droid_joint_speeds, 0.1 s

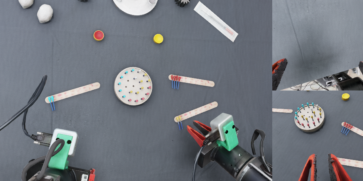R joints -6 138 -21 -90 -93 77, 268 -92 125, 59 42 -69, 46 -88 -15, 14. L joints -14 125 -19 38 86 -91, 198 193 122, 11 -23 -97, -23 -95 20, 99. Camera 300 191 719, 9 -24 -97, -3 -97 24

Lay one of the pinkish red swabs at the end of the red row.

[-0.59, 0.46, -0.82, -1.28, 0.62, -0.39, 0.86, 0.00, 0.00, 0.00, 0.00, 0.00, 0.00, 0.00]
